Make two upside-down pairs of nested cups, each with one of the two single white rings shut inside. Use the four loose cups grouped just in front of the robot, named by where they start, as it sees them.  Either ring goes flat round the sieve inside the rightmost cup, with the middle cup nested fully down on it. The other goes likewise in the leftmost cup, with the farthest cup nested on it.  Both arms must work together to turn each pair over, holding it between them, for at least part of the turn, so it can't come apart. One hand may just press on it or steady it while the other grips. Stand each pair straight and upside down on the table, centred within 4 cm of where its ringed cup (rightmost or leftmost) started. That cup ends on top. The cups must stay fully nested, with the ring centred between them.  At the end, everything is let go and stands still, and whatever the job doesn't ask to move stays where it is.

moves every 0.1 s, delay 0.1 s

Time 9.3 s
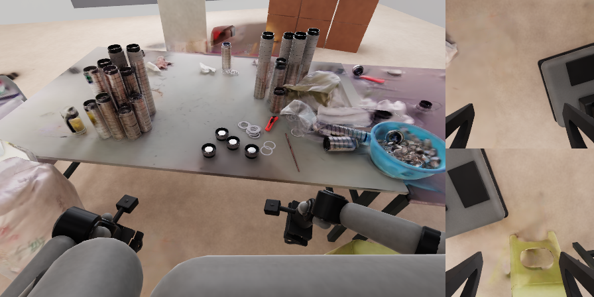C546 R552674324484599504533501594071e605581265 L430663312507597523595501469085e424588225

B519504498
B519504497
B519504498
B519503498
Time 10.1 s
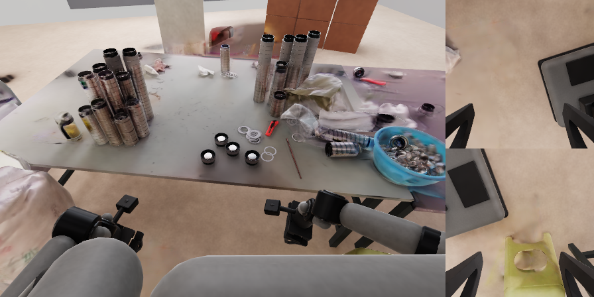C546 R555675326484599504532501595071e608583267 L433665312506597523596501470085e429590226

B519504498
B519504498
B519503498
B519503498
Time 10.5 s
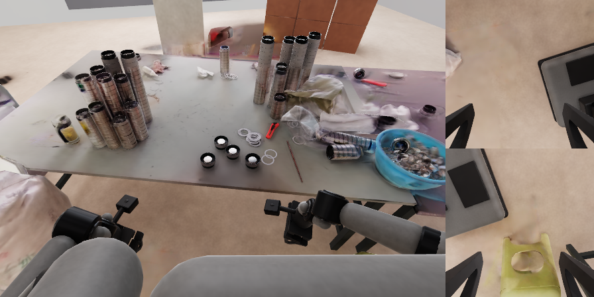C546 R551675325484599504532501595071e605582267 L430664313507597523595501470085e425589226

B519503498
B519503498
B519504498
B519504498
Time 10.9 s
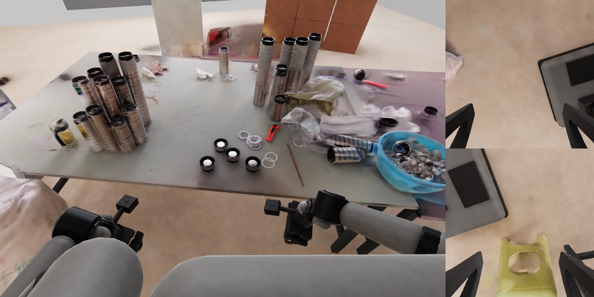C546 R552672324484599504533501594071e605580265 L431662313507597523595501469085e425587226

B519504498
B519503497
B519503498
B519503498
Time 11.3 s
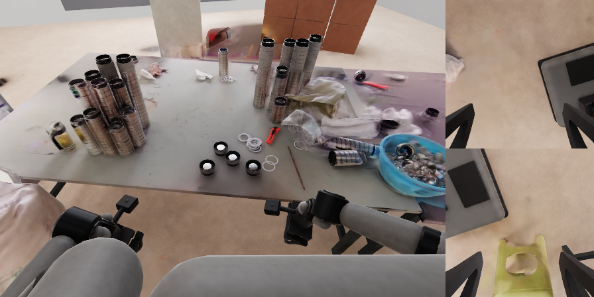C546 R552673325484599504532501595071e605580267 L431662313507597523595501470085e426587226

B519503498
B519504498
B519504498
B519504498
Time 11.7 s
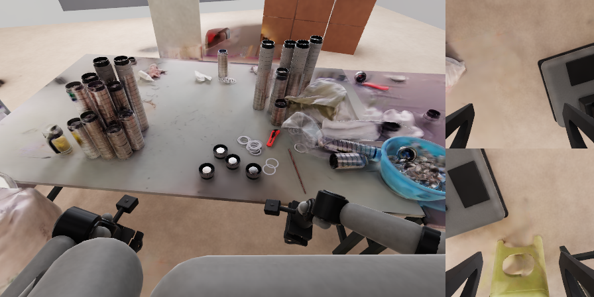C546 R549675327484599504532501595071e602582269 L428664315507597523595501470085e423590228

B519503498
B519503498
B519503498
B520503498
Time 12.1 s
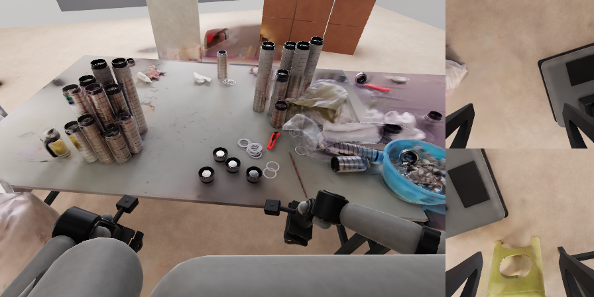C546 R553672324484599504534501594071e606579264 L432661313507597523595501468085e425586226

B520504498
B520504498
B519504498
B519503498
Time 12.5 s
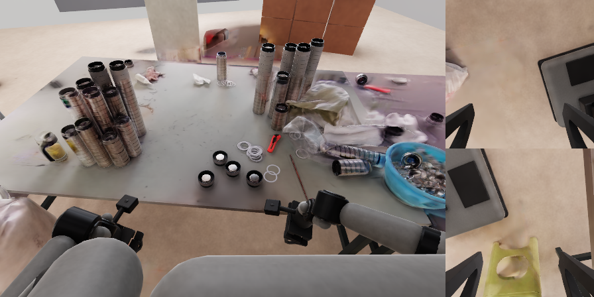C547 R554677325484599504533501594071e607585266 L432667313507597523595501469085e427592227

B519503498
B519503498
B519503498
B519504498
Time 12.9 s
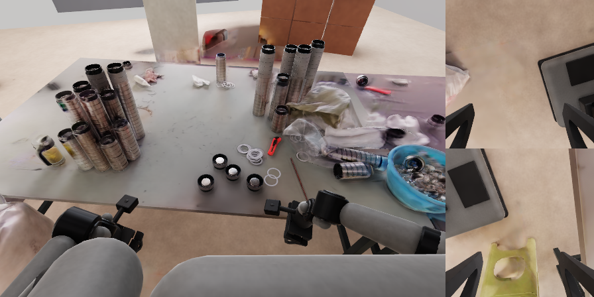C546 R551673323484599504532501595071e604580264 L430662310507597523595501470085e425587223

B519504497
B519504497
B519503498
B519503498
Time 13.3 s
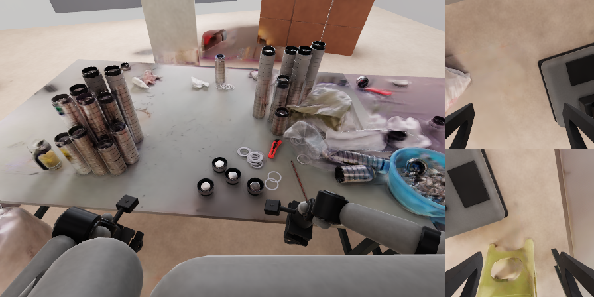C546 R554671326484599504532501595071e607578268 L433660314507597523595501470085e427585228

B519503498
B519503498
B519504498
B519504498
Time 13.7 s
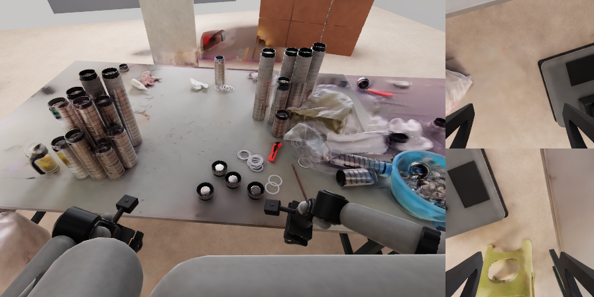C546 R552675324484599504533501594071e605582265 L431664313507597523595501469085e425589226

B519504498
B519503498
B519503498
B519503498
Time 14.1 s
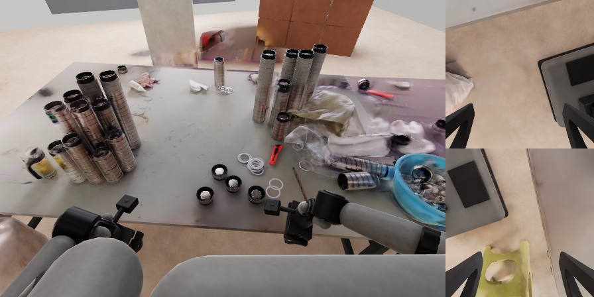C546 R552675325484599504531501595071e606582267 L431665311506597523596501471085e427590224

B519503498
B519503498
B519504498
B519504498
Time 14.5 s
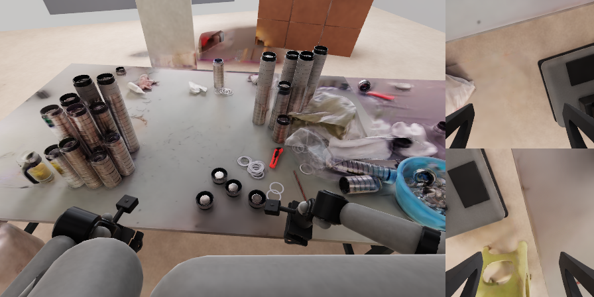C546 R552672328484599504533501595071e605580269 L431662316507597523595501469085e425587229

B519504498
B519504498
B519503498
B519503498
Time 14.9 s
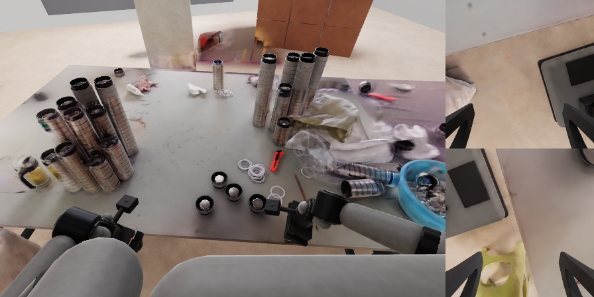C546 R552671325484599504533501595071e605579266 L431661313507597523595501469085e425586226

B519503498
B519503497
B519503498
B519503498
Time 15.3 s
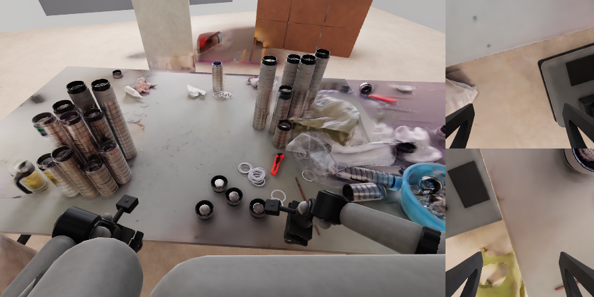C546 R552675324484599504533501594071e604582265 L430664313507597523595501469085e424589226

B519504498
B519504498
B519504498
B519503498
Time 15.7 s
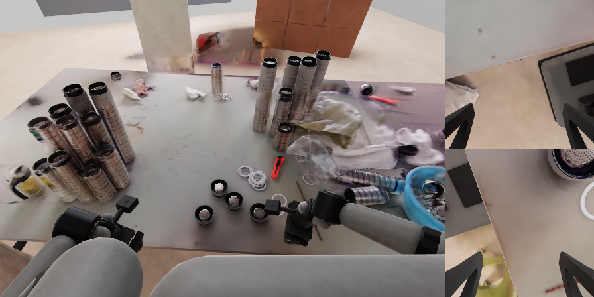C546 R554678327484599504532501595071e607585268 L433667314507597523595501470085e428592227

B519503498
B519503498
B519503498
B519503498
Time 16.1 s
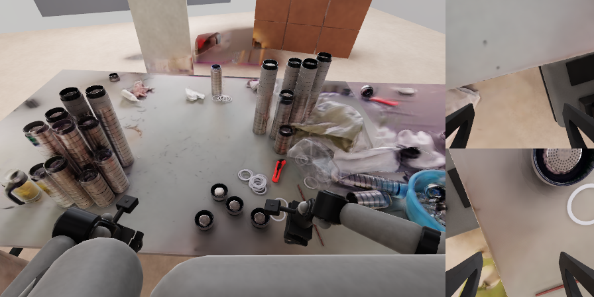C546 R551673325484599504531501595071e605581267 L430663312506597523596501470085e426588225

B519503497
B519503498
B519503498
B519503498
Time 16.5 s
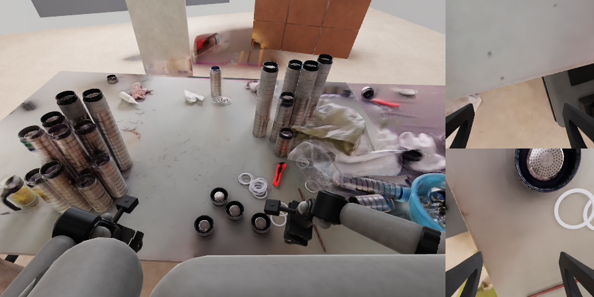C546 R553676328484599504533501594071e606584269 L432666317507597523595501469085e425591231

B519503498
B519503498
B519503498
B519503498
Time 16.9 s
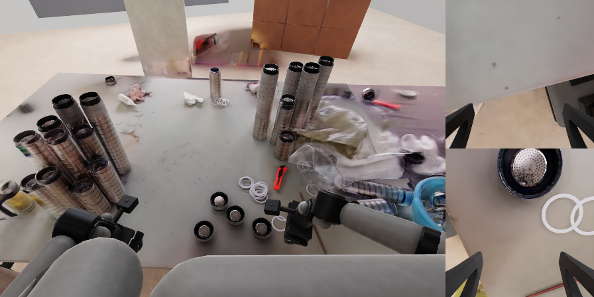C545 R553672327484599504532501595071e606580269 L432662315507597523595501470085e426587228

B519503498
B519503498
B519503497
B519503497
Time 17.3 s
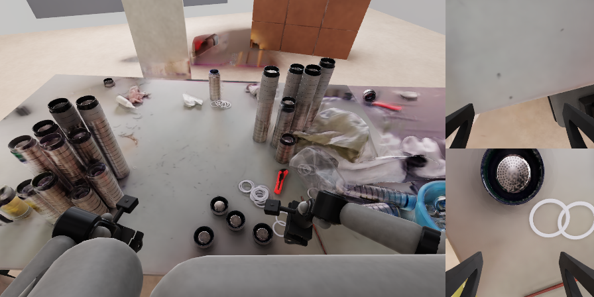C546 R550671322484599504532501595071e604579264 L429661309506597523595501470085e424586222

B519503498
B519503498
B519503498
B519503498
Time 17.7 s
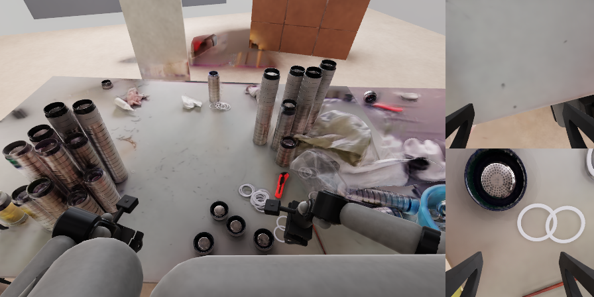C546 R550672328484599504533501595071e603580269 L428662316507597523595501469085e423587229

B519503498
B519503498
B514502499
B510502499
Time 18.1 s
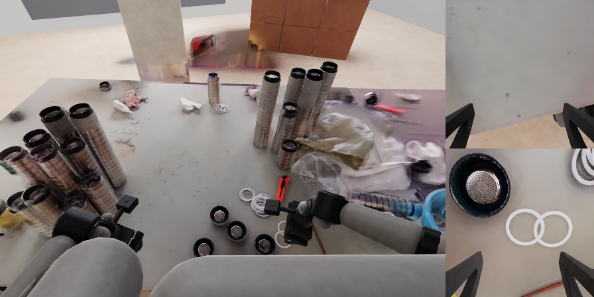C546 R553674325484599504532501595071e606581266 L431663313507597523595501470085e426589225

B505501499
hold
hold
hold
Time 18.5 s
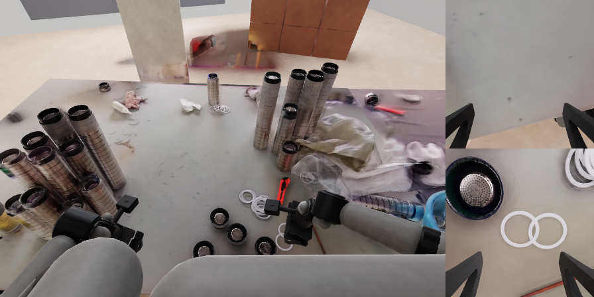C546 R550678324484599504533501594071e602586265 L428668313507597523595501469085e422593226

hold
R497511499
R495523499
R495518499
R496517499
R499517503502500499500
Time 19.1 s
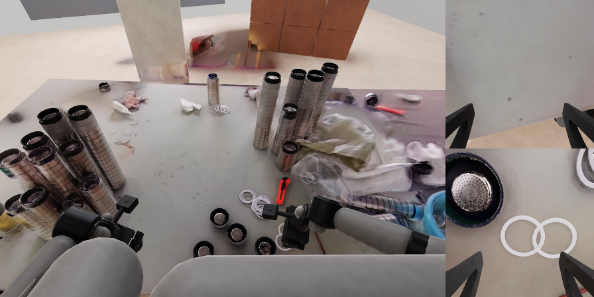C546 R549685324484599503533502594071e599589265 L428668313507597523595501469085e422593226

R500519503
R500516501
R500509502
R500507503
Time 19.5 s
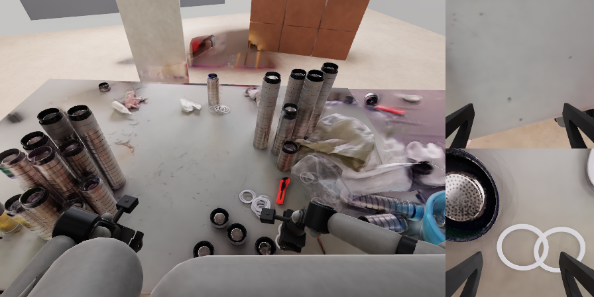C546 R548691324485599504533502594071e596592265 L428668313507597523595501469085e422593226

R500507503
R501508502
R500508500
R501508501
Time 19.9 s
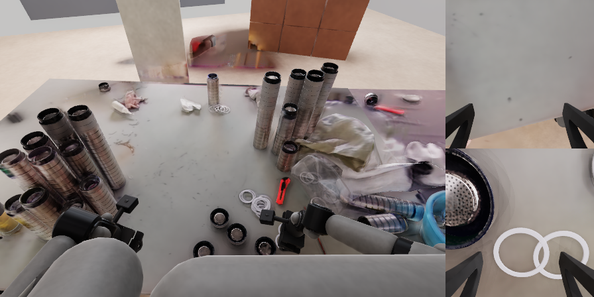C546 R548693324485599504533501594071e595593265 L428668313507597523595501469085e422593226

R500508502
R501505502
R500502502
hold
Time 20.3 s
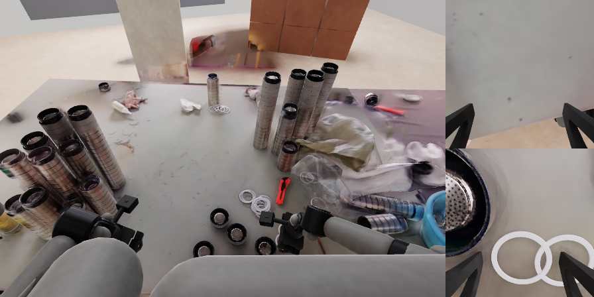C546 R548696324485599504533501594071e594594265 L428668313507597523595501469085e422593226

hold
R501500502
hold
hold
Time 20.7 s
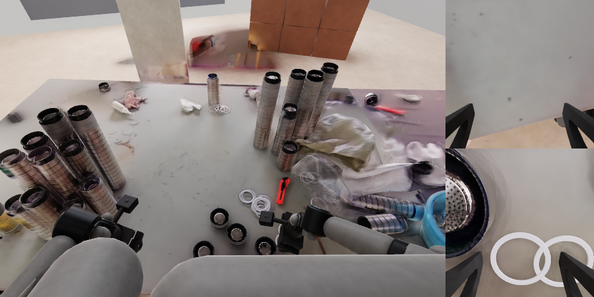C546 R548696325485599504533501594071e594595265 L428668313507597523595501469085e422593226

hold
hold
R501502500
R501503499
R501504499
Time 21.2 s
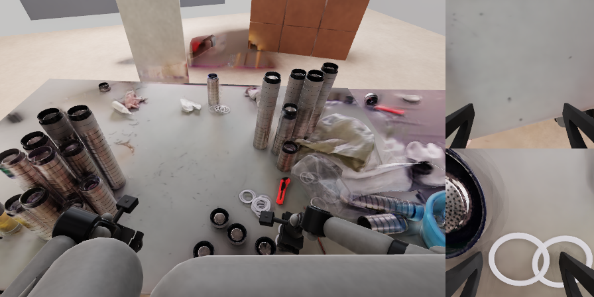C546 R549696325485599505533500594071e594595265 L428668313507597523595501469085e422593226

R501504499
R501502500500500501480
R500501500500500501480
R501501499500500500489
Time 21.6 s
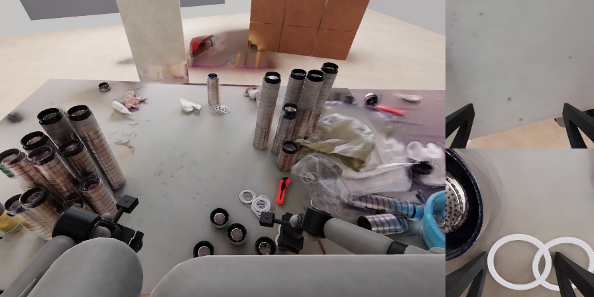C546 R549697325484599505533500594059e593595265 L428668313507597523595501469085e422593226

R501501498500501500495
R501500498500501500495
R501500498499500500495
R501487497499500500505
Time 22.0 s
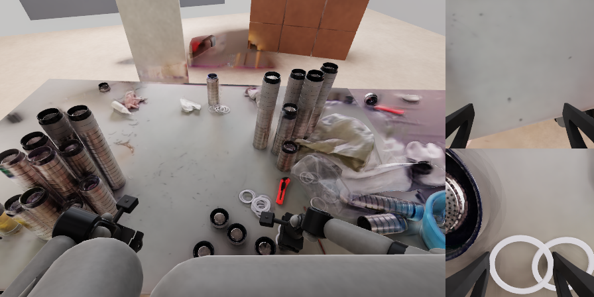C546 R549697325484599506533500594057e594595265 L428668313507597523595501469085e422593226

R500474497
R499463497
R499460497
R485470493500500503500
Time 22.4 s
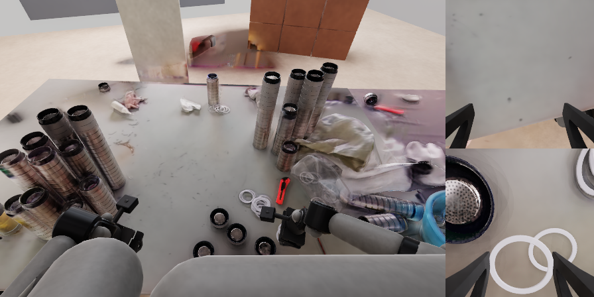C546 R548687325484598507533499594057e597592264 L428668313507597523595501469085e422593226

R473482491501501508500
R472492488501502508500
R469497486501502509500
R466497490503502509500
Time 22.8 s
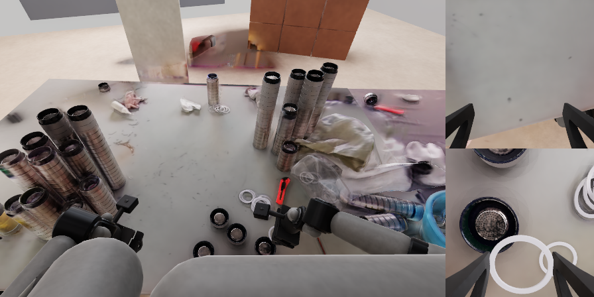C546 R539680323476597510534499594057e599591262 L428668313507597523595501469085e422593226

R461497489503502510500
R469497491501501508500
R471497491501501508500
R467496491503501509500
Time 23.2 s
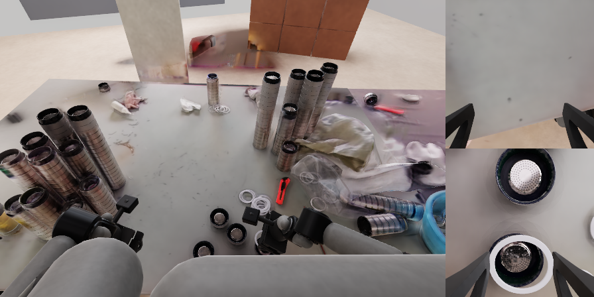C546 R527680320467593514537499593057e596596258 L428668313507597523595501469085e422593226

R459496487503501511500
R471498489501500507500
R472498490501501507500
R467498490502501509500
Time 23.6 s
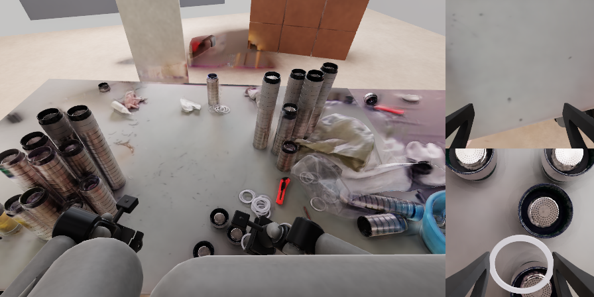C546 R516679317458589519538499592057e592600254 L428668313507597523595501469085e422593226

R460499487502501510500
R461500486502501510500
R461498487503501510500
R465497489503501509500
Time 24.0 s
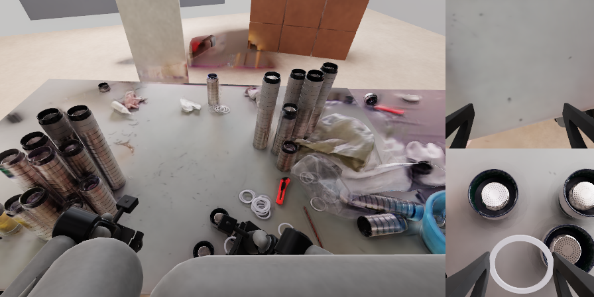C546 R502678314447581524540500592057e587604250 L428668313507597523595501469085e422593226

R476498491502501505500
R481501496501500503500
R482504499501500503500
R481504499501500503500
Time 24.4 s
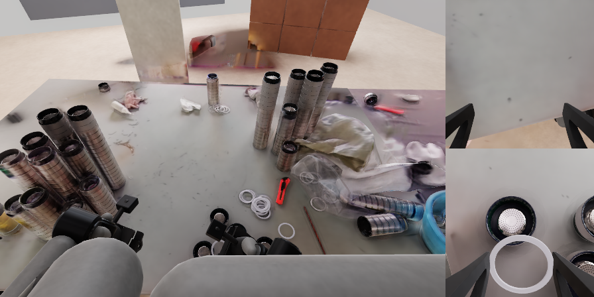C546 R493678312442577527541500591057e582607247 L428668313507597523595501469085e422593226

R485502497
R489503499
R492503502
R493504502
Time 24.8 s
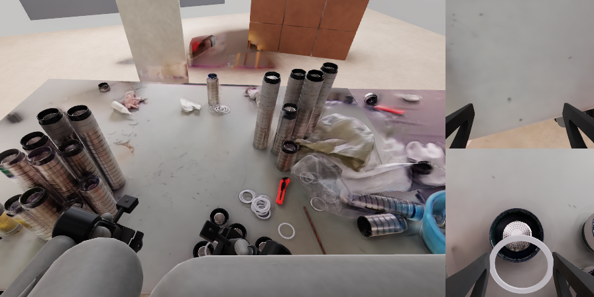C546 R488680312440576527542500591057e578609248 L428668313507597523595501469085e422593226

R493503503
R493503503
R493502504
R494501503
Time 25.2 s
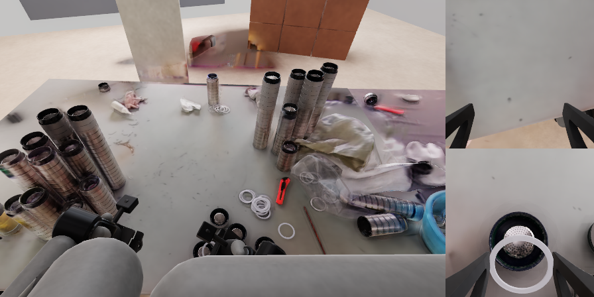C546 R486683312440576527542501591057e575610248 L428668313507597523595501469085e422593226

R497499503
R498498501
R499498501
R499498501
R499498501
hold
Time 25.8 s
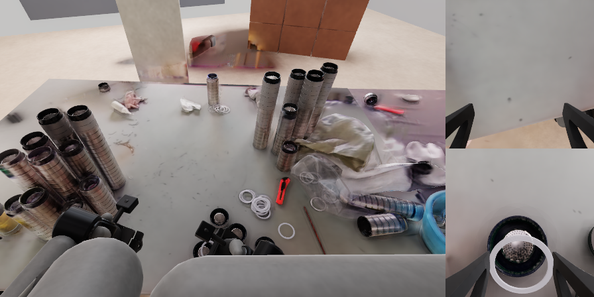C546 R485683313440575527542500591057e574610249 L428668313507597523595501469085e422593226

hold
hold
hold
R494501500
